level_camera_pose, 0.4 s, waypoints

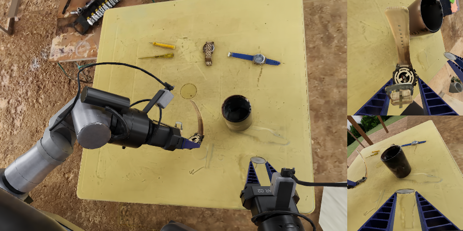R -8 770 113, -18 43 88, 94 35 2, 37. L -173 767 178, 62 79 0, 71 -56 -42, 49. Camera 858, -26 92 30, 96 28 0
R498692278482543588594535502037 L457692294562579500571444458049

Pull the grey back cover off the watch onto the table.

R498705277486531594599501514027 L454695295577563498563423504008
